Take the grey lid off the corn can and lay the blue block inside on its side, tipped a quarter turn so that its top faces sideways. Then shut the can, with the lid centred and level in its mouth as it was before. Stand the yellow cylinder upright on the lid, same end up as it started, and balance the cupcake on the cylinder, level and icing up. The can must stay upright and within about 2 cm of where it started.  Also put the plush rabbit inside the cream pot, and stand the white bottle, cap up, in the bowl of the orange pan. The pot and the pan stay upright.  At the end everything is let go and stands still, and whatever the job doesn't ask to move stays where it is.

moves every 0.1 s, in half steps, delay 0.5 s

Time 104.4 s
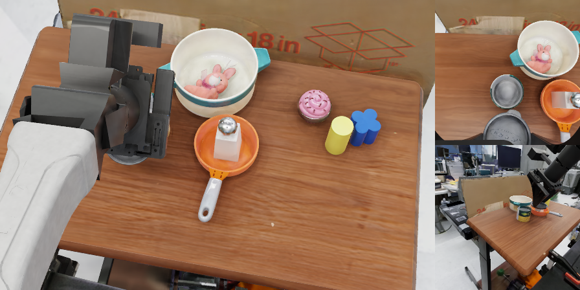C562 R470677337508583556599500486064

R499520525515498498500
R500520523511500499500
R499528516507500498500
R497532510
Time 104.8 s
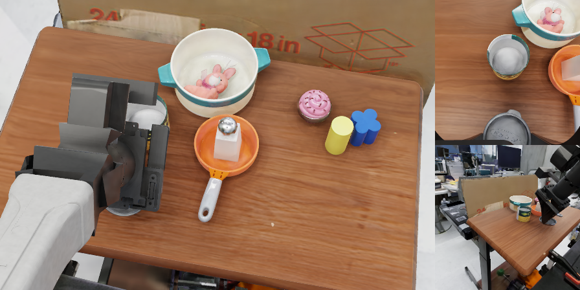C562 R468688329507585552599500486064

R496530505500498500500
R496522505
R496514505
R496508505
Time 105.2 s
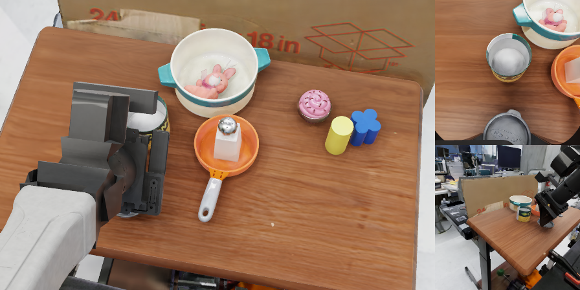C562 R468692331508582556599500486064

R497508503
R497508503
R498508501
R498508501
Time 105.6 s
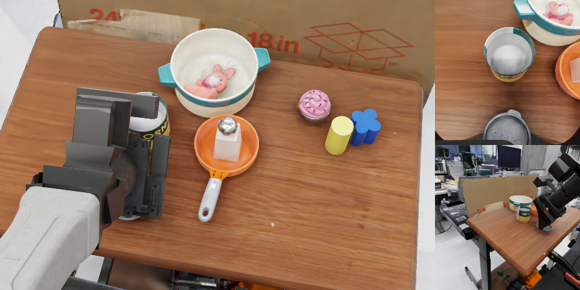C562 R468695331508583555599500486064

R498506499
R498504499
hold
hold
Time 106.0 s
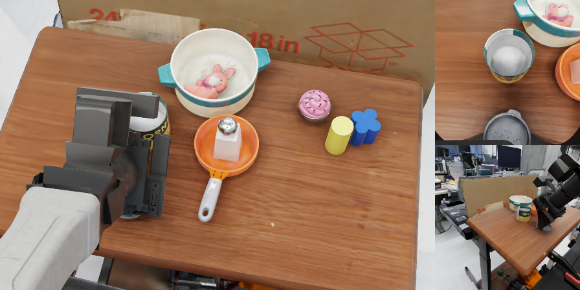C562 R468695332508583556599500486064

hold
R498500499500500500514
R498500499500500500511
R500500500500500500508
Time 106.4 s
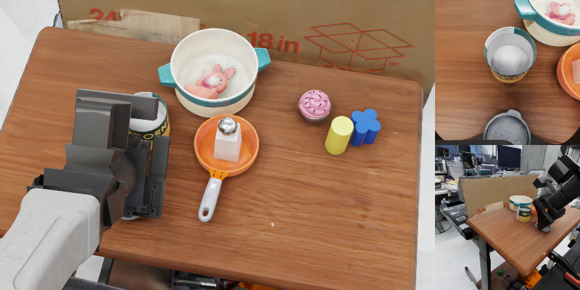C562 R468696332508582556599500487064

hold
hold
hold
R500482500502500499495
R501466498504500499495
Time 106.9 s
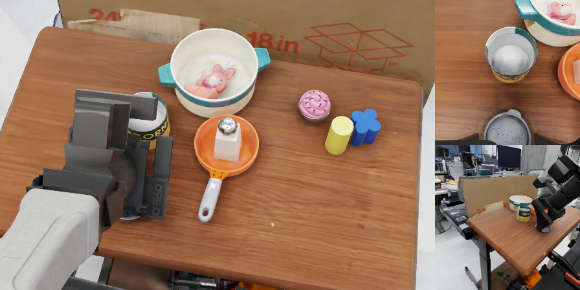C562 R468696332508582556599500487075

R509436498509504498495
R517410499511506497495
R541382510515512498495
R562368524516518496495
R598368541516528496495
R623378544514536496495
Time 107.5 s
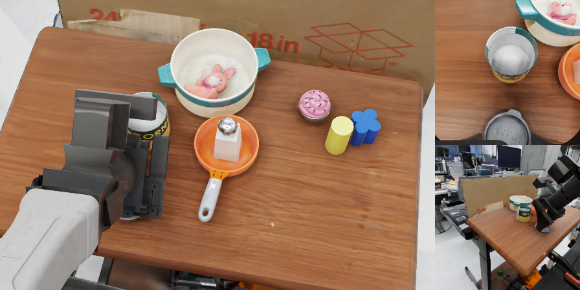C562 R468696331508582556599500487068

R639404538509540496500
R649436531503542497495
R654472515496544499495
R657484506496546501500
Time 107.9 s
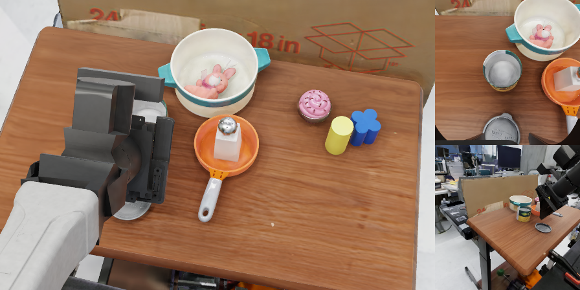C562 R475680336512578562598500481052

R653492496496544501500
R650494493498542499500
R628508489498536499500
R608520487498532501500
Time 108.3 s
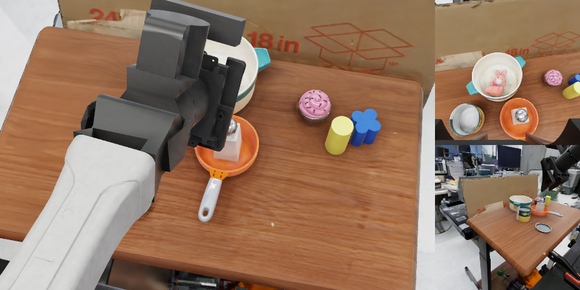C562 R495665345525570567594501465050

R573536486495524503500
R551542490495518503500
R531542494496512501500
R522534502498508499500
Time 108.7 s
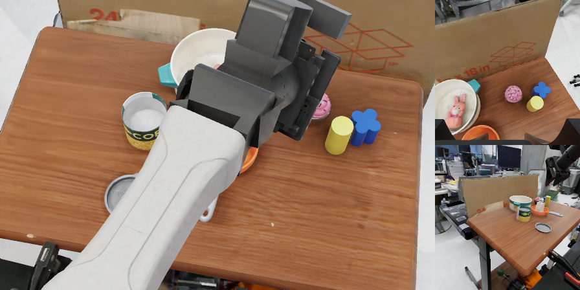C562 R524664348540569560583501444049

R522528504501508498500
R522526504501506498500
R518524501501506498500
R516524501498506499500
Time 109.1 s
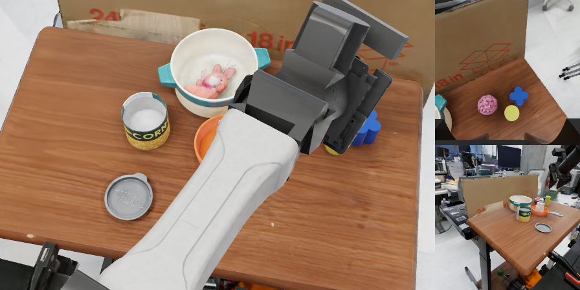C562 R533670346544571555578500437049

R513520498498506499500
R513516498
R513506498501506498500
R513500499501506498500
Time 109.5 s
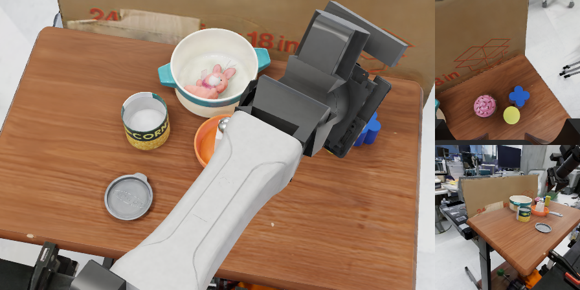C562 R534675348544571554577500437049

R511500497501506498500
R511502497
R511500497501506498500
R511500497
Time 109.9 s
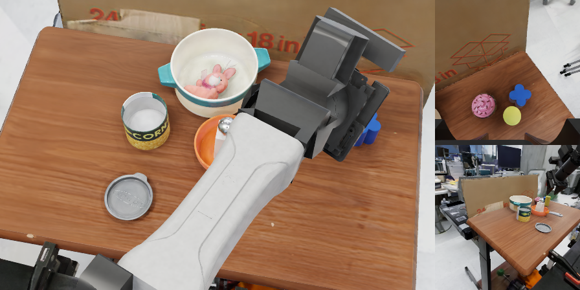C562 R534678348544572554577500437049

R509502496
R507500498
R505500497
hold
hold
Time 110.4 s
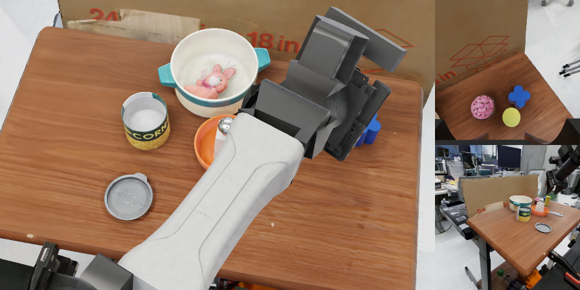C562 R535678348545572553577500436049

hold
hold
R505510506
R511520512502500499500
